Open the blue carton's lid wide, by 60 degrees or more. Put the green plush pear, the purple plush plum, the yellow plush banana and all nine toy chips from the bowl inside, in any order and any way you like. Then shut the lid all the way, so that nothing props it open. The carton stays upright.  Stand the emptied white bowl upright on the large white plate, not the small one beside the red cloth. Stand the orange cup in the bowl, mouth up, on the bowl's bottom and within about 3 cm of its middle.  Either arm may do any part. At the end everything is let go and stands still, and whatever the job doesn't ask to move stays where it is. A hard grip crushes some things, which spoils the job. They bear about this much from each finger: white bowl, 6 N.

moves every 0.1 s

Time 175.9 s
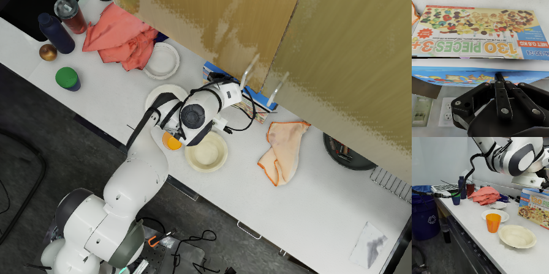C579 R524821366537572558416499555000e438737243

R509507503
R510503504
R510501504
R510501504
R510501504
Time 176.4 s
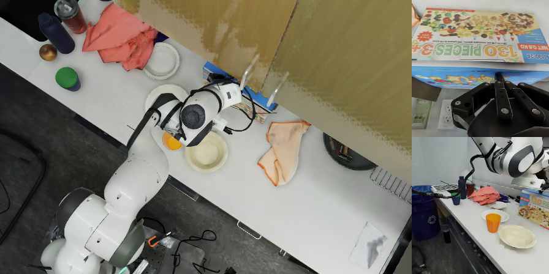C579 R524822366537573558416499555000e438737244

R510501504
R508501504
R506501505
R503500504
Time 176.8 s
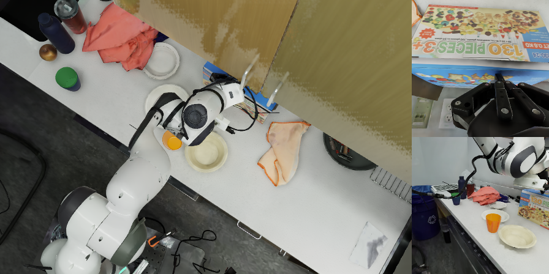C579 R526822367538572558416500554000e439738244

R501500503
hold
hold
hold
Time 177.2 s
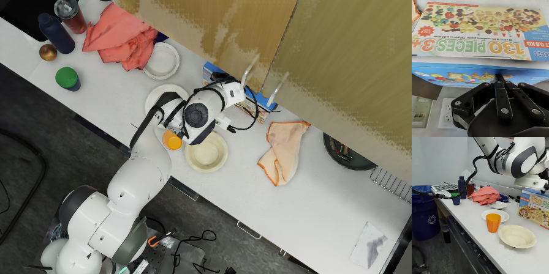C579 R527822367538572558416500554000e439738245

R498500499
R498500499
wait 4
R496489496
R494479492
R480475474498500502500
R467474456496500503500
R455485436495501506500
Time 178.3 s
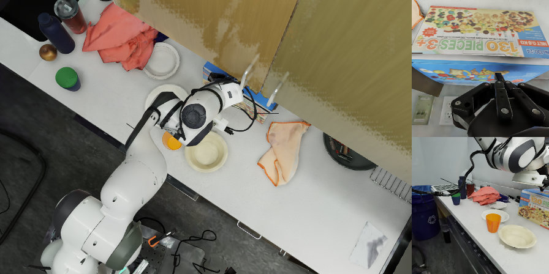C579 R523818364536574557416499554000e435735241

R449495422494501509500
R457508413496501515527
R467516409498502521527
R481520414502502524523
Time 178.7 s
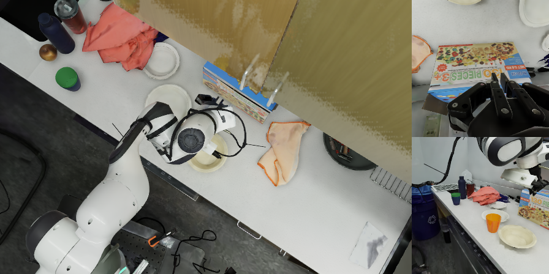C579 R512821343522580555418484556017e426727229

R492520421504503526514
R498520429506504526505
R501521435506504527500
R502522437507504528500
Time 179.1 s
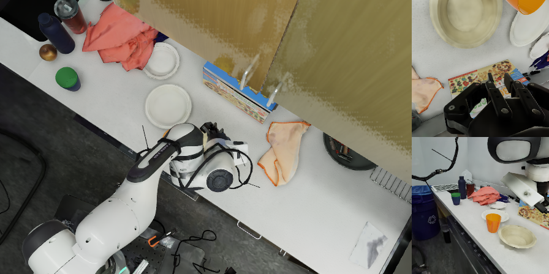C579 R510829322499580560429457556027e425725223

R503522438507505528500
R505523439507505528500
R506525441507505528500
R506526445506505528500
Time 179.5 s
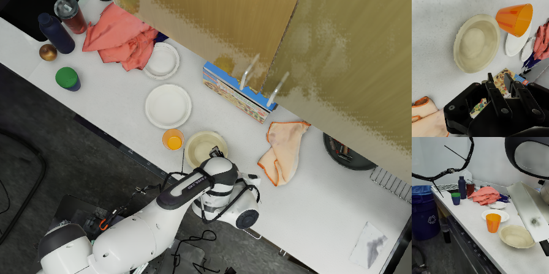C579 R510835303479572567448434554027e430726219

R508526450506505527500
R510521460505504523500
R511518467504503519500
R510513477502502514500
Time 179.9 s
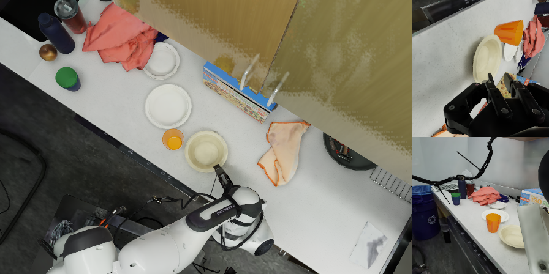C579 R510841290465560572467421551027e440729217

R508510483501502511500
R506506490500501507500
R505503494499501504500
R505501496
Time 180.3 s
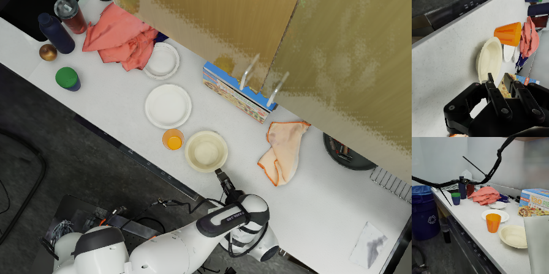C579 R511843287462557573472418549027e444731217

R505500496
R504501495
R504501495
R503502495
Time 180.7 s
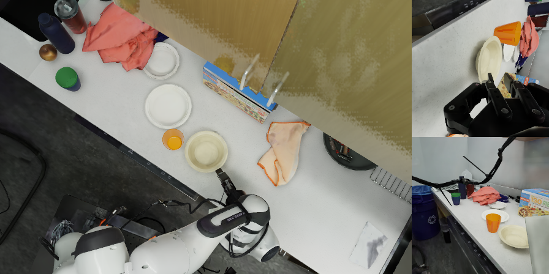C579 R512843287462557573472418549027e445731217

R502502496
R501502497
R499501498
hold
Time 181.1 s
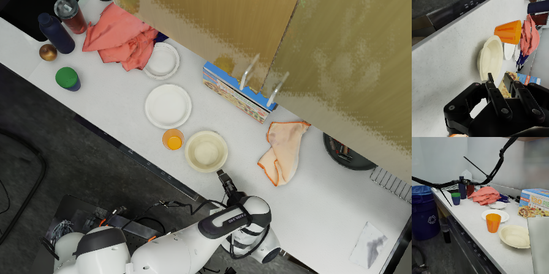C579 R512843286462557573474418551027e445732217

hold
hold
hold
hold
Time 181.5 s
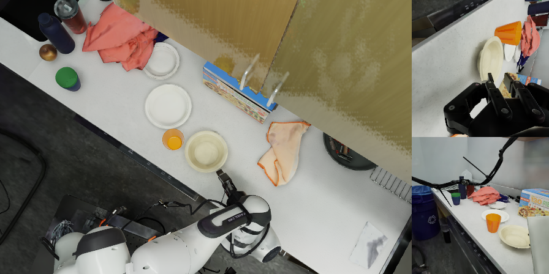C579 R512843286462557573474418551027e445732217

hold
R501509499
R501519499501500500500
R501531499502500501500
R502541499503500500500
R502540505504500499500
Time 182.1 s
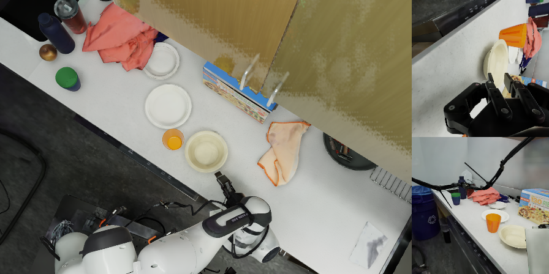C579 R510850285459556572476417551027e449734218

R502535511504501498500
R500525519504502497500
R499516524503502497500
R497512525502502496500
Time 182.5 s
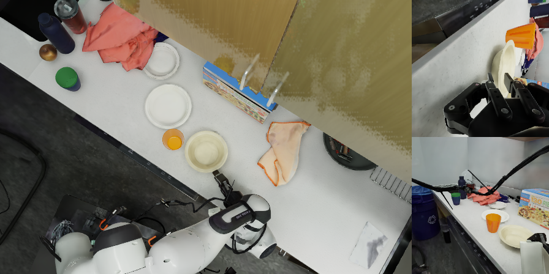C579 R508857289458554573478416549027e454737219

R497511524502502496500
R497513522501502496500
R496514520501502496500
R497515517501502496493
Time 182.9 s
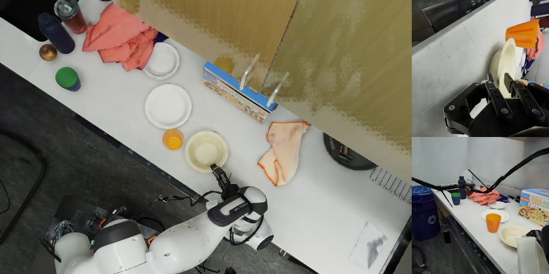C579 R507859294458554573477416549026e454738221

R497515514501502496493
R499513511501503496500
R500510509502503496500
R500508507502503496500
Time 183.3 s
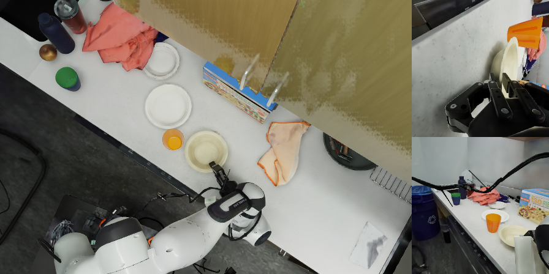C579 R506861297458554573477416549020e455739222

R501507506501502496500
R501507504501502496500
R501506504501502496500
R501506504501502496494
R501506504501502496494
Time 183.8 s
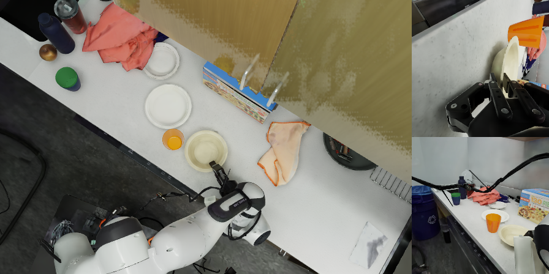C579 R506862298459554574476416548016e455739223

R500506503501502497500
R499504501
R499502499
R500501499
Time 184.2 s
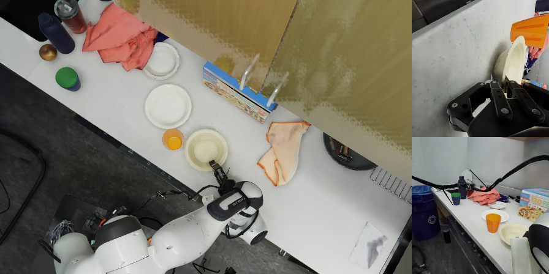C579 R506863299461554575475416548014e455739223

R500497499503500501500
R500495500506500503500
R500491501509500505500
R500487501511499507500
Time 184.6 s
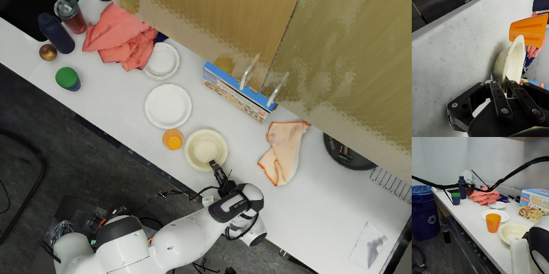C579 R505863299461551577477414545014e455740223

R504478499510499507500
R510470499509499506500
R514461499505499503500
R515456499502499502500
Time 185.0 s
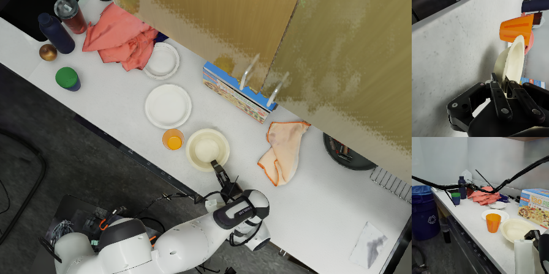C579 R508857298460544580479410539014e456740221

R511459498
R506463497499499503500
R501474495499499503500
R498483495498498504500
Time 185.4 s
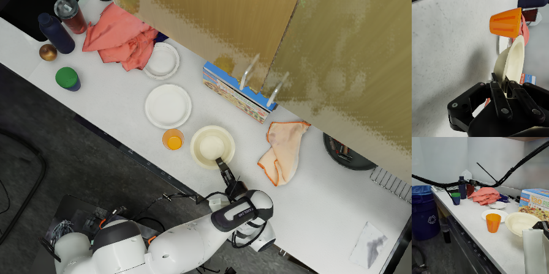C579 R511849299462544581478410538014e453738221

R496489494498498504500
R495492494498497504500
R494492494498497504500
R494492494498497504500
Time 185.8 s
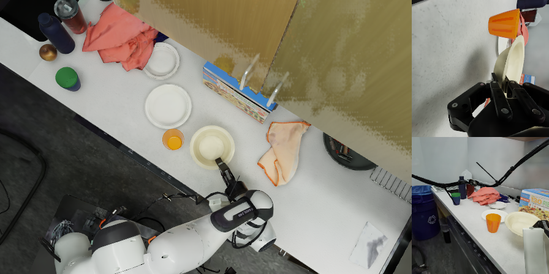C579 R511849299460544581479410538014e453737220

R497493495499498503500
R499494497
R500496498
hold
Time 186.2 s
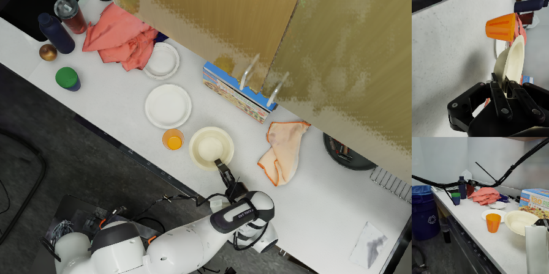C579 R510847297458544580480410539014e453737220

hold
hold
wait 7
R493494506499498500500
R485487512499495500500
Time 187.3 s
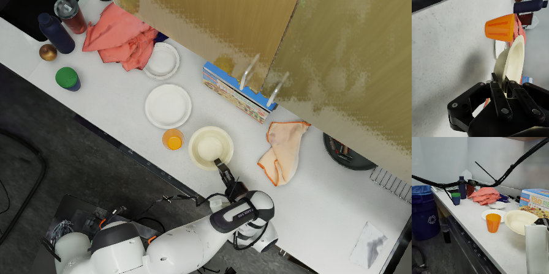C579 R509846298457543579480410538014e452737220

R473478522499491499500
R465471529498488499500
R459470536498487498500
R457471541497486498500
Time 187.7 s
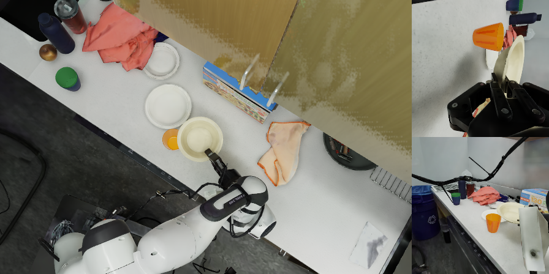C579 R500839307449544574475410536014e448735222

R456478544497485498500
R458485546497484498500
R462495548498484498500
R466503549498485498500
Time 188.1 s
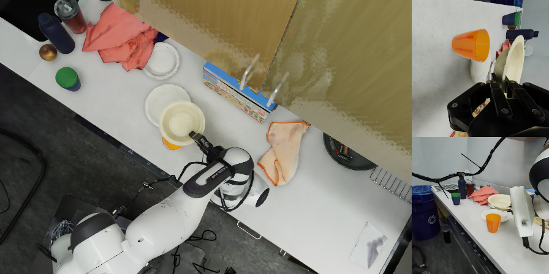C579 R486834322439547564467412533014e445734227

R471513552498486499500
R476522554498486499500
R481531555498487499500
R485537556498488499500
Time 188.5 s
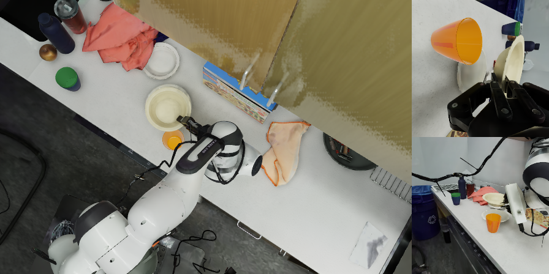C579 R476837336430548553461413529014e448738234

R492540549498491497500
R496540541497493496500
R501540528496496493500
R504538519495498491500
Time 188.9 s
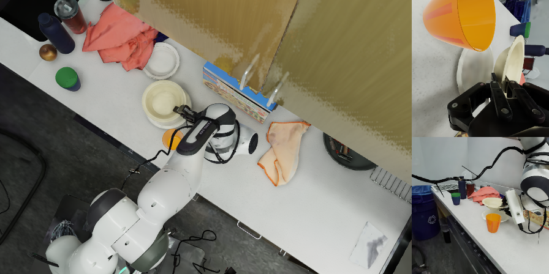C579 R473847346428553546456415529014e452745242

R505534511494499491500
R505531507494500491500
R505527505495500492500
R505525504495500492500
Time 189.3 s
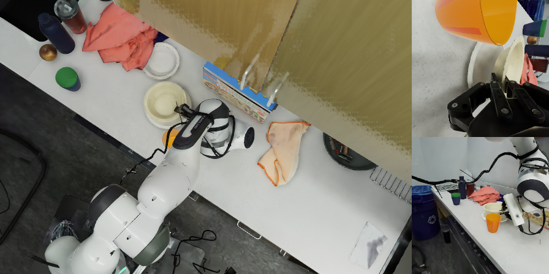C579 R474854347432560543449420532014e452747245

R504523503496500493500
R503521503496501494500
R502517502497501496500
R502514501497501497500
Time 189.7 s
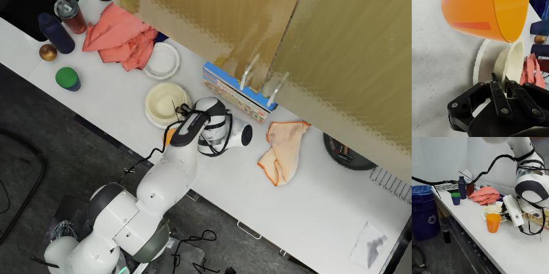C579 R474857348435563541447423534014e452748246

R502511500497501497506
R502510500497500496506
R505508499497500495500
R507506497497500495500
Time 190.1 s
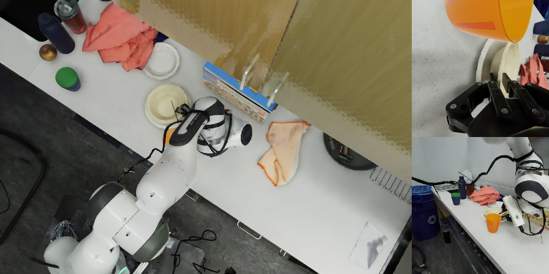C579 R475859347436565540445424535020e452748247

R506504498497500496500
R505502498498501497500
R503501499
hold
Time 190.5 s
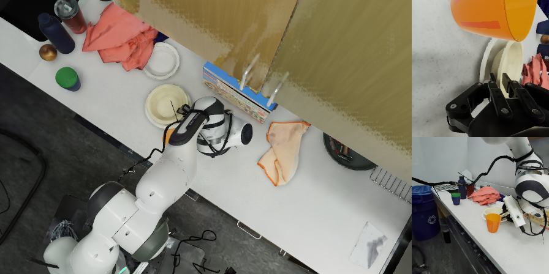C579 R476859347437567540444425536020e451748247

hold
hold
hold
hold
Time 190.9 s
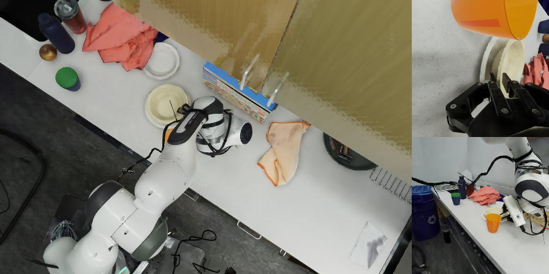C579 R476859347438568540443426537020e451748247

hold
R499500498
R499501498
R499501498
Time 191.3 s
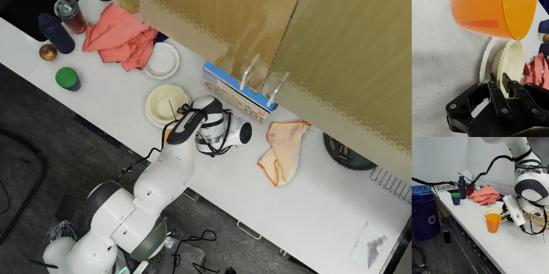C579 R476859347438568539443427537020e450747247

hold
hold
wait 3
R506495497
R512491493499500499500
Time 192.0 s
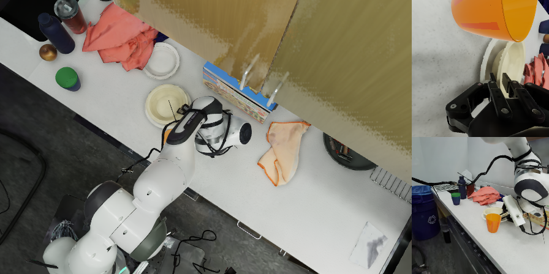C579 R477859347439568539443427537020e450747247

R518486489499499498500
R521482487499499498500
R520473486
R518465486498499500500
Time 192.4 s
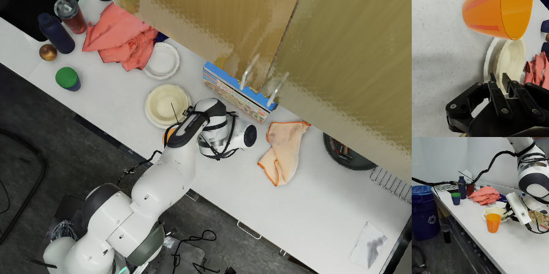C579 R483854343442571539440430538020e449744245

R510460480494498494500
R502457474491498488500
R489465469487498482540
R478475466485498478540
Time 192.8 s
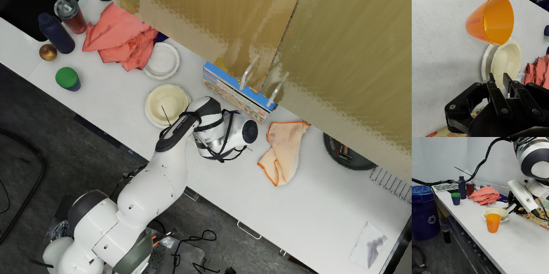C579 R485844337451581532431441543028e441737240

R472486464483498474540
R470493463483499473540
R471497463484499473540
R473497462485499473538
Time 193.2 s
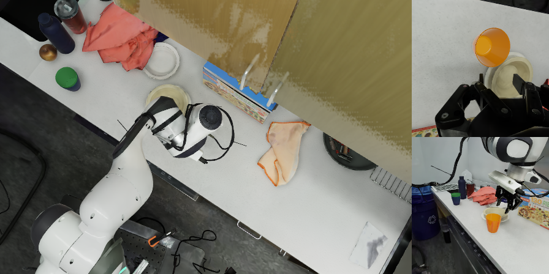C579 R477841328475596514418471549063e426728233

R478498465487499476529
R481497469488500479520
R487498477491500485512
R492499484494500489500
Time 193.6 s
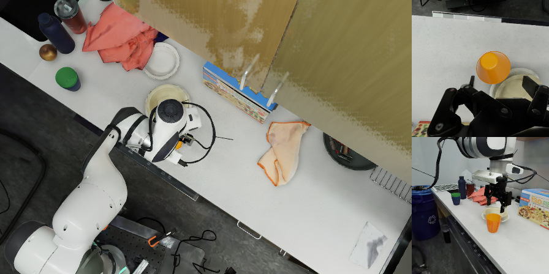C579 R471840319495600502414495550088e417724226

R497500491497500493500
R500501495498500496500
R501501498
hold
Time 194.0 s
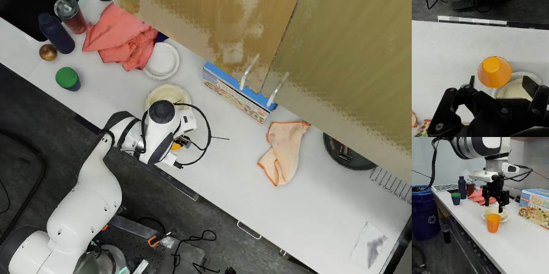C579 R470839317499600500414499550088e415723224

R501501502
R501501502
R501501502
R501501502
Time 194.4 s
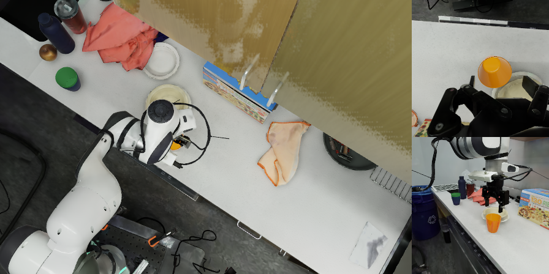C579 R470839317500600500414500550088e415723224

R502501502
R502501502
R502501501
R502501501
R502501502
R502501502
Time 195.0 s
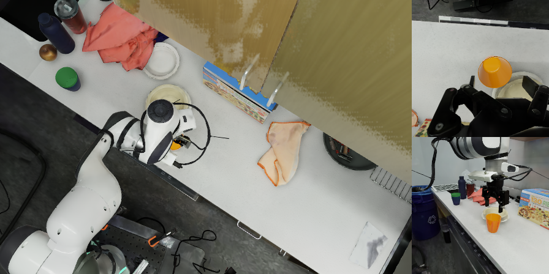C579 R470839317500600500414500550088e415723224

R501501502
R501500502
hold
hold
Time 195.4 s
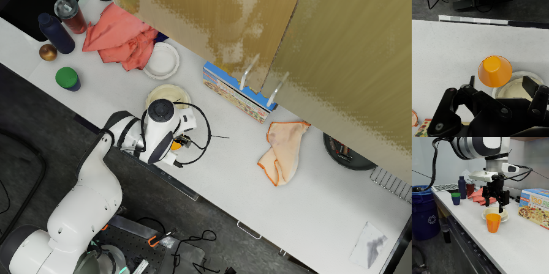C579 R471840318500600500414500550088e415723225

hold
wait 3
R502511503
R504521507
R504529507
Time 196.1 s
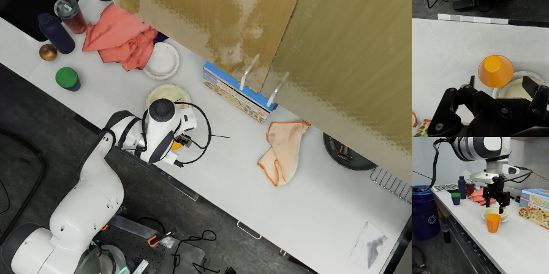C579 R471842318500600500413500550088e417724226

R503532505
R502531503
R500529500
R498524496
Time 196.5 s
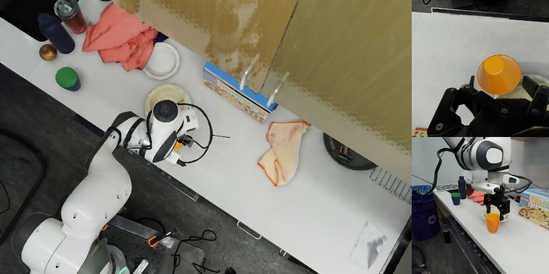C579 R472851320499600499413500550088e420726231

R496521492
R496513492
R497507493
R498502495
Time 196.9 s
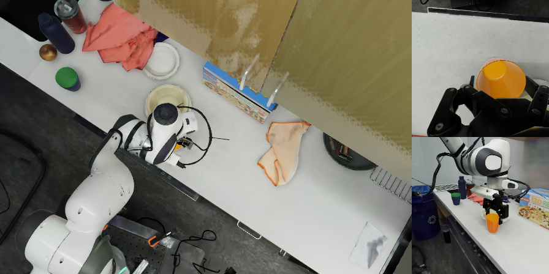C579 R471856319499600499413500550088e421726232

R498501496
R498500496501501499460
R498499496501501500460
R499497496500501500460
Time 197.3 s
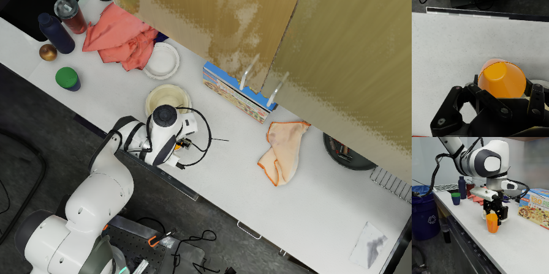C579 R471856318500600500414500550076e421726232

R499497496500500500460
R499498497500500500460
R500498499500500500460
hold
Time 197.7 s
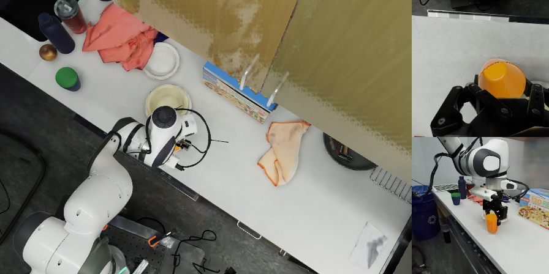C579 R471856317500600500414500551075e421726231

hold
hold
hold
R499488501
